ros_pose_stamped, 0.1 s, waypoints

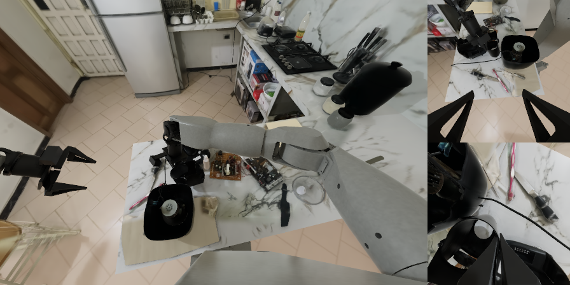R 439 243 121, -35 15 -93, 71 68 -16, 4. L 336 475 290, 9 -70 -71, -99 -14 0, 89. Base. Head 0 56. Camera 161 62 734, 56 1 -83, 1 -100 0
right_pose: {position: {x: 0.4386, y: 0.2427, z: 0.1209}, orientation: {x: -0.397, y: -0.897, z: 0.002, w: 0.191}}
right_gripper: {position: 0.0043}
left_pose: {position: {x: 0.3359, y: 0.4747, z: 0.2898}, orientation: {x: 0.697, y: -0.606, z: 0.288, w: 0.253}}
left_gripper: {position: 0.0890}
base: {forward: 0.0000, left: 0.0000, turn_left: 0.000}
head: {pan: 0.000, tilt: 0.979}

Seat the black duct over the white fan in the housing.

right_pose: {position: {x: 0.4418, y: 0.2427, z: 0.1673}, orientation: {x: -0.395, y: -0.898, z: -0.003, w: 0.192}}
right_gripper: {position: 0.0000}
left_pose: {position: {x: 0.3358, y: 0.4741, z: 0.2890}, orientation: {x: 0.699, y: -0.603, z: 0.289, w: 0.252}}
